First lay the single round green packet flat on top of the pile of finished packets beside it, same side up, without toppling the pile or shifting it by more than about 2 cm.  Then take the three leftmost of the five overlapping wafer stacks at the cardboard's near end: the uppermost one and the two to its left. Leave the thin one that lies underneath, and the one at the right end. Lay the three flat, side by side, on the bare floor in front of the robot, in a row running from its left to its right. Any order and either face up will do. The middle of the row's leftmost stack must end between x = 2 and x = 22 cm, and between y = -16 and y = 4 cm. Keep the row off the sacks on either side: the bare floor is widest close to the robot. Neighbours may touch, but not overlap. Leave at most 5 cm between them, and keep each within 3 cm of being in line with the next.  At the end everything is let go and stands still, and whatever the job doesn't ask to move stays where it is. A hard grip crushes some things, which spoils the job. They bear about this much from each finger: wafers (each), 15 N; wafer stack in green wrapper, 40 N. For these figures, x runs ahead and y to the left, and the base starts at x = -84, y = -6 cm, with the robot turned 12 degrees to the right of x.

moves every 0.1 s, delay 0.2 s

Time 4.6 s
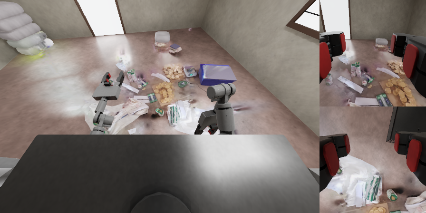C559 R592694295506596474402500479106e582623266 L397639420501506600600500499106e410631241 E500560

B520504513
B519504513
B519504513
B519504513
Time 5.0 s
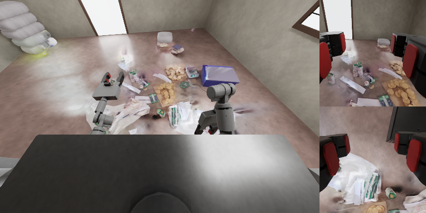C560 R595692294506596474403500478106e586622265 L399638415499506600600500501106e414630237 E500560

B519504513
B520504513
B520504513
B520504513
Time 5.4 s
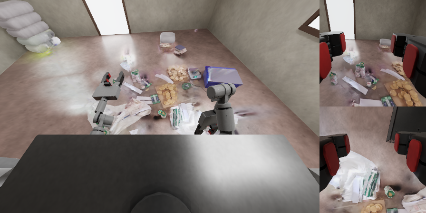C559 R592694297506596474403500478106e583624268 L396640418499506600600500501106e411632240 E500560

B519504513
B519504513
B519503513
B519503513
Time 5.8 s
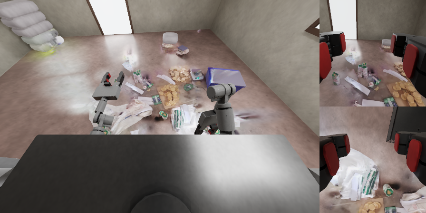C559 R594693295506596474403500478106e584622266 L397638417499506600600500501106e412631238 E500560

B520503513
B520504513
B520504513
B520504513
